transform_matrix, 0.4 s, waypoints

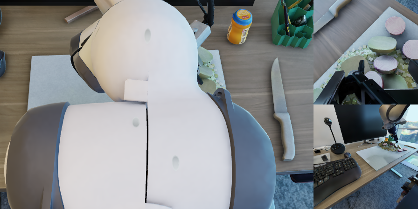R 654 -139 118, -19 -55 -81, -74 63 -25, 71. Camera 152 -2 861, 54 -7 -84, -3 -100 6
matrix: -0.647 -0.739 -0.189 0.654 -0.555 0.626 -0.548 -0.139 0.523 -0.249 -0.815 0.118; gripper: 0.071

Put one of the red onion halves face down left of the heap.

matrix: -0.637 -0.745 -0.196 0.651 -0.559 0.622 -0.548 -0.154 0.531 -0.240 -0.813 0.058; gripper: 0.070
